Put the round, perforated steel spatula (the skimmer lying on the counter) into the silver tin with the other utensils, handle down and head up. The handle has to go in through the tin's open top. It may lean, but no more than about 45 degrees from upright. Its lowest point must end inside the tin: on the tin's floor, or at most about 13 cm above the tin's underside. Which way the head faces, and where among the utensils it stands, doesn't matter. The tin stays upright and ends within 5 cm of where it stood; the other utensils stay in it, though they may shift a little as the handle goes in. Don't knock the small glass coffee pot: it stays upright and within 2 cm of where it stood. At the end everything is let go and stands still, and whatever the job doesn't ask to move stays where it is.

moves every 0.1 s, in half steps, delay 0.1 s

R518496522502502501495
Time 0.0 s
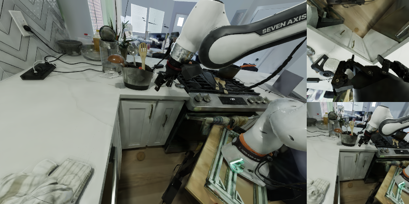C539 R517572358480597515431497428084e635473299

R534490545504504500495
R565484583506506501490
R592476616509508500494
R609472635512508499490
R616470640512506499495
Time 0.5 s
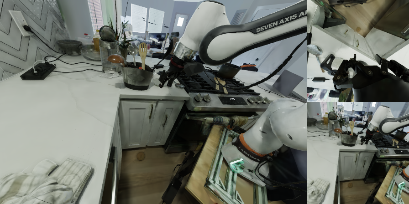C539 R525571369481597517427498431072e636473300

R615468637512506499490
R609468635512506499494
R596464640511506496488
R580460645511506496493
R546454656511506494487
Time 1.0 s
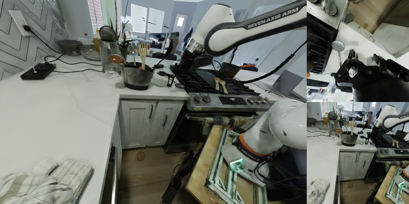C539 R545566395483596524423502436057e639473300

R519454668511508492493
R484472676510508489492
R462490681508508488500
R458532675506510487500
R463566668505510489500
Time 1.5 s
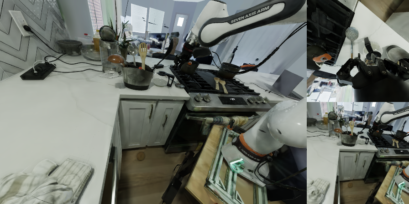C539 R548560423487594532419508441044e632474311

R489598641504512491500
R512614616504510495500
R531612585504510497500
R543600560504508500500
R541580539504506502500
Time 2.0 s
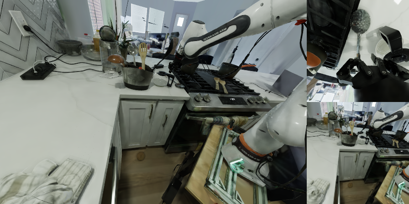C539 R549579443492594533417512446044e620479329

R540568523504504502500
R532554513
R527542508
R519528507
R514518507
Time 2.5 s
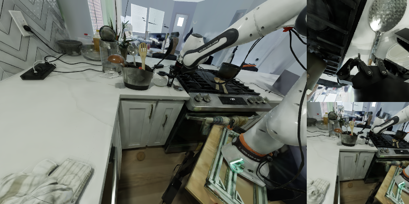C539 R555592446493594534415512448044e617482335

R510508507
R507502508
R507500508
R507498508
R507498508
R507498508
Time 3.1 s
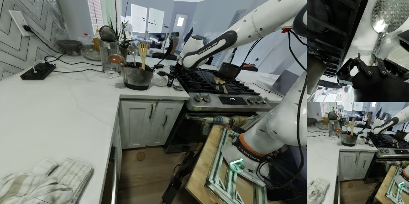C539 R555594446492594534415512448044e617482335

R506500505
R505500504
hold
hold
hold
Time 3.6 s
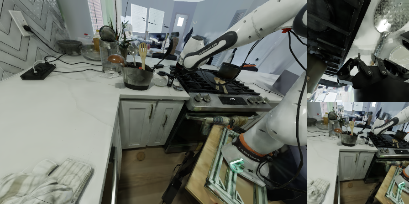C539 R556594447493593535416513448044e617482335

hold
R492486494500502500500
R483472490498504499500
R464448492496506500500
R446426497492510498500
R432420513487508499500
R424426531483506499500
R418456548479504501500
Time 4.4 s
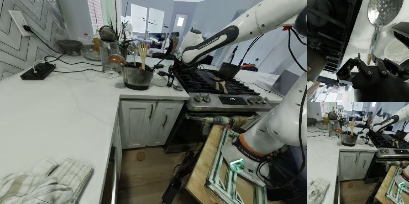C539 R551585448494594534415513449044e616482335

R411488562479502503500
R412532565479496508500
R415562564482494509500
R431578549484492510500
R445580538488494512500
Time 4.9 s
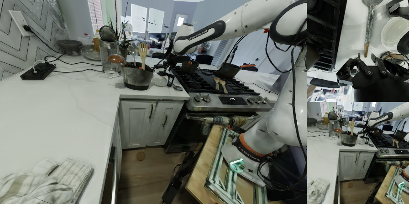C539 R539585457491596527414506449044e610489344

R460566525490494511500
R468552516494496513500
R476534509495496511495
R479522503496496509495
R480512500497496507492
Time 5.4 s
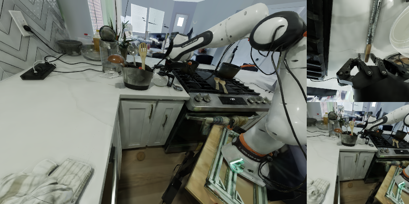C539 R536597461487596524415502448041e607496352

R478506499497498505495
R479502497497498505461
R482500496497498505465
R482500496497498505468
R482500496496498505478
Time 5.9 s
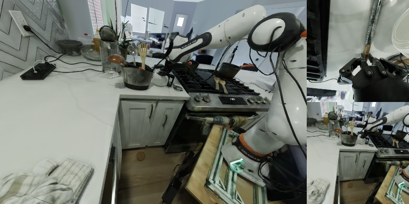C539 R535599462487596524415501448021e606496352

R482500496496498505481
R484500497496498505481
R489500499496498503481
R495500502
hold
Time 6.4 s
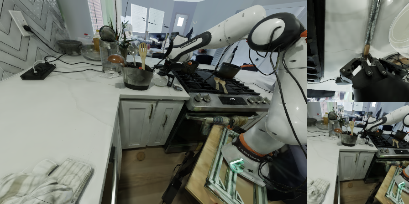C539 R533599461484596523415499447019e606496352

hold
hold
R501500512
R500498524
R485498557
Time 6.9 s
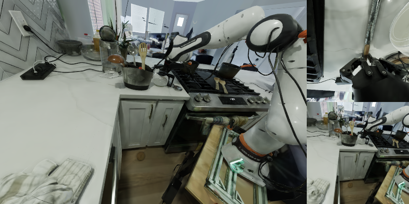C539 R533599462484596522415498447019e606498354

R469498585
R449500604
R435502615
R435504606
R440504596
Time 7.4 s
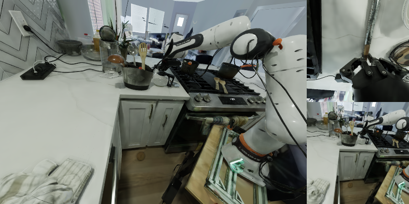C539 R528598475485597521415498447019e602509362

R453504573
R464500554
R476500533504500500515
R500500500500500500515
R500500500500500500515
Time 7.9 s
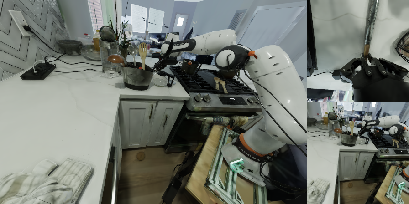C539 R523599484484596521415497447022e598522369

R503500495500500500508
R503500495
R501500494
R501500494
R499500493
R501500494
R501498494
R508492482
R515484472499500497500
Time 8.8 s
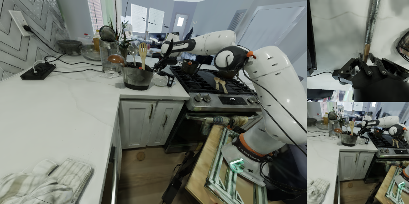C539 R523599485483596520415497447034e599522369

R531480444494500493500
R546474420490502489500
R559478402487502485508
R569482391484504482508
R570490393486504482506
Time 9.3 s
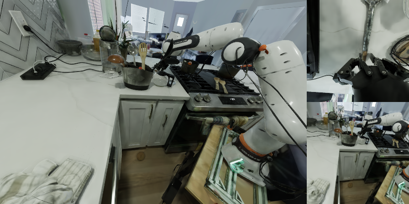C539 R527597476487598515416497446039e601514365

R567496403488506483500
R558500423493506486500
R551504438494506489500
R542502458498506490500
R532500473502506492500
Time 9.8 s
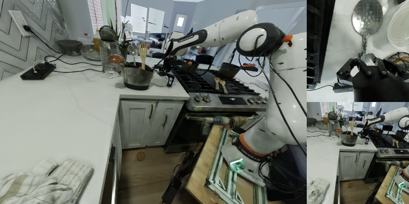C539 R535598461492599507416497446042e604503358

R523498489505508494495
R518500500506508496495
R514500504506506496491
R511502505506506496495
R510502507506506496464
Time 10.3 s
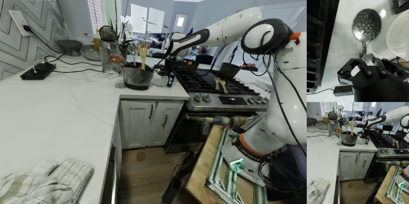C539 R537599458494600506416498446034e605500356

R508504506506506496468
R508504506504506495471
R505504504504506495481
R505504504504506495484
R505504504504506495484
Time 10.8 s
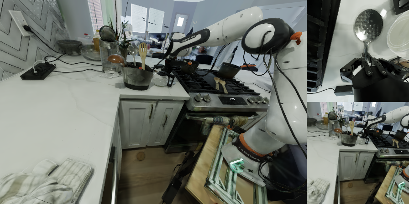C539 R538599458494600507415499447015e605500356

R505504504504504497484
R505504504
R505504504
R503504504
R503504504
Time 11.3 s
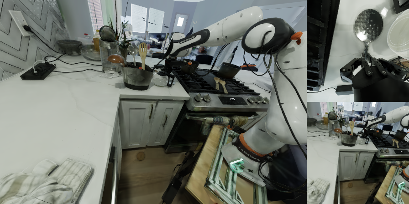C539 R538599458495600508415500448015e605499355

R503504504
R503504504
R503504504
R503504504
R503504504
R503504504
R503504504
R503504504
R503494508503498499490
R504482515
R504458530511490496490
R505432546518482495490
R503396565530470492490
R499368577537460491490
R497354578542454486490
R497352573541452484490
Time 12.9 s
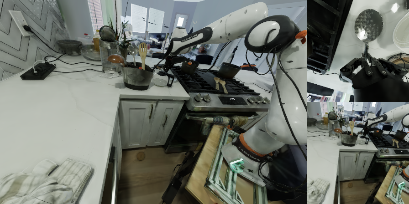C539 R539588466498597522422512439015e606497353

R494356565540450481490
R492360560541450479490
R491362553541450477490
R489364548540450475490
R485364537540452472490
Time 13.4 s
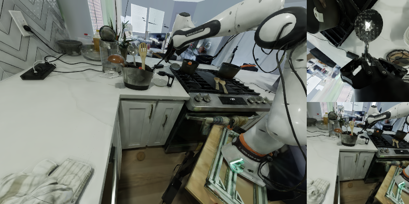C539 R538565476499589546444538426015e608493348

R484364530538452471490
R481364522539452469490
R480364515539452468490
R477368507538454465490
R477372498537454464490
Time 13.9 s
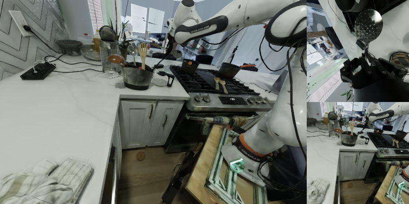C539 R533543480497575566474563427015e609489344

R473376487535456463490
R472378480536456461490
R469380472536456461490
R468384465536458460490
R466388455535460459490
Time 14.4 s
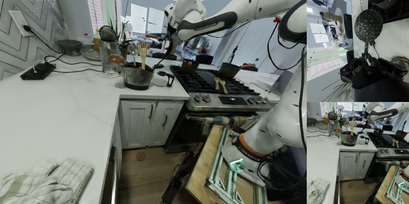C539 R526523477491559580508580441015e611485338

R465392448534460456490
R461396438535462454490
R458400430535462454490
R456406420533464453490
R454410414533466453490
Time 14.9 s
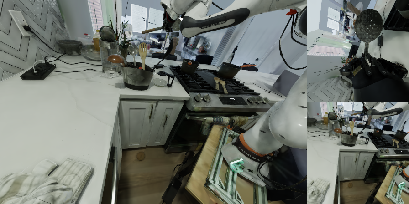C539 R516507466484544588541584465015e613482331

R452416405534468452490
R452420396534468450490
R453428388534472450490
R456432382534474450490
R459440375537478449490
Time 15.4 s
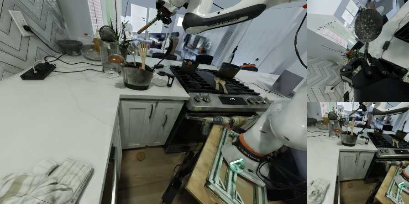C539 R503495447474532591568573494015e616478323

R462444370537478449490
R463454366539480450490
R465460367539480450490
R466474374541480451490
R465486380541480451490
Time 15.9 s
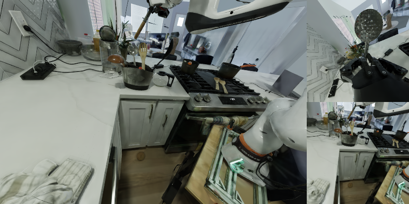C539 R491491421464520591584548523015e620476315

R464508393540480452490
R462526401539478454490
R466544422536480457490
R471556438531482462490
R480552462522486471490
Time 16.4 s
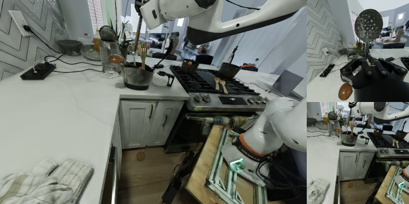C539 R481501399452513587587516546015e622475310

R486544478517490477490
R490526493513494486490
R491512500511498492490
R489498506508500497490
R489488508
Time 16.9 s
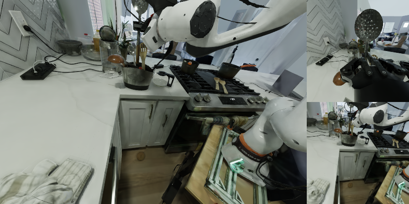C539 R480513394448514584585501553015e622475310

R489478508505502504490
R489472508505502504490
R489468508504502506490
R489468510504502506490
R489468510504502506490
R490468511504502506490
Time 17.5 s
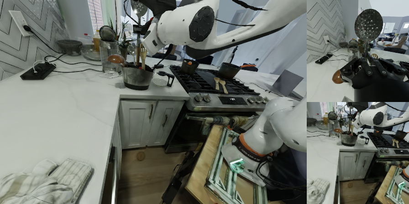C539 R480515393447514584585500553015e621475310

R490468511504502506490
R491472509
R494482508
R497494507
R497502507
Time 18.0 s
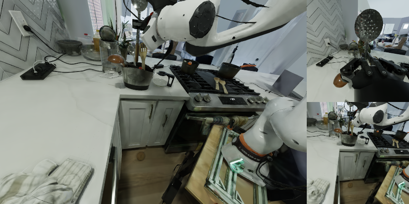C539 R479511394447511584585501553015e621475310

R497506505
R499504502
hold
hold
hold
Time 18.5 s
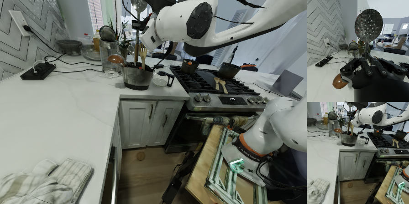C539 R478511395448511584585501553015e620475311

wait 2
R503514499
R501528498
R502552496
R504574497
R505594498
R506604501495502497490
R507610503492500498490
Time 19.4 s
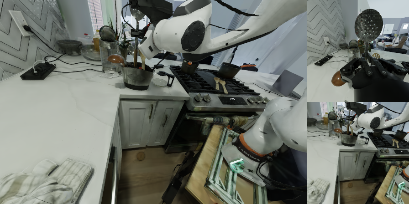C539 R477521395447511584585501553015e618476312

R506614507489500499490
R507612510487500500490
R507610512485500500490
R507598512485500500490
R506588511487500500490
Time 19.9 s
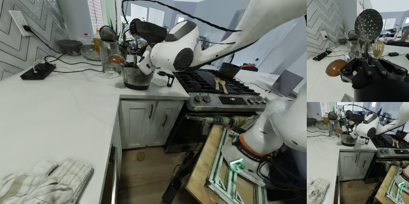C539 R477540397447517583585505553015e612478316

R506572507487500499490
R506560505489498499490
R505542503492498498490
R506530501494498499490
R505520498
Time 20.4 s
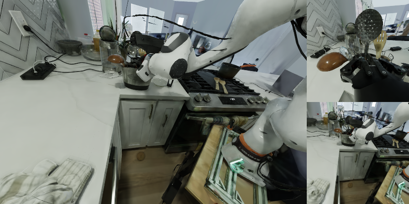C539 R477551399448521583585509551015e608480319

R506514496
R506510496
R506510496
R506510496
R506510496
R506510496
R505508498
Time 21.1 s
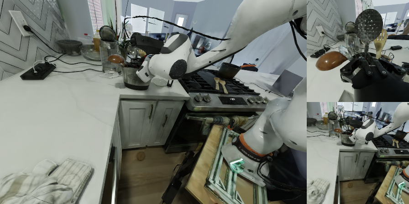C539 R477552399448522583585509551015e608480319

R505506498
R504502497
R504500497
R504498497
R504498497500500500518
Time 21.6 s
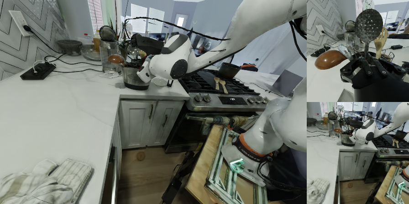C539 R477553399447523582585509552015e608480319

R504498497500500500518
R504498497500500500518
R502498496500500500510
R502498496
hold
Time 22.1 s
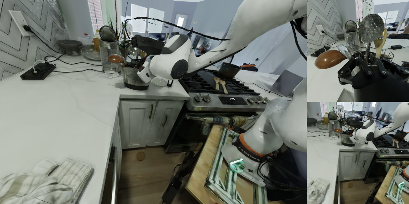C539 R478553399447523582585509552034e608480319

hold
hold
hold
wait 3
R506498487500500500511
R514494474500500500511
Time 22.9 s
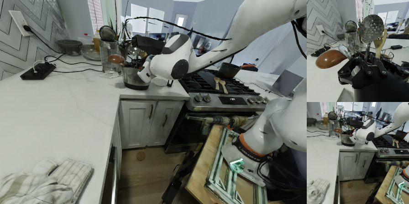C539 R478553398447523582585509552035e609480319

R528488454500500500509
R541480440
R549476432
R554474432
R549478443
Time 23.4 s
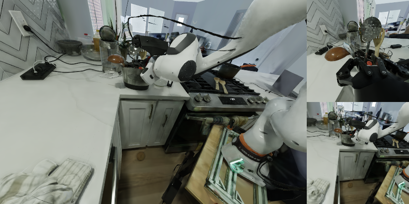C539 R481551390446523581584510554045e614478315

R542482458
R531488477504506497500
R522494490505506498500
R513496500505506498500
R508498502505506498500
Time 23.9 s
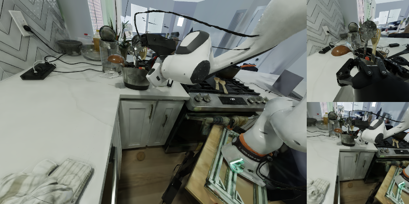C539 R487549383445524580583511554045e620475310

R504496502504504497500
R502496501504504497500
R502496501
hold
hold
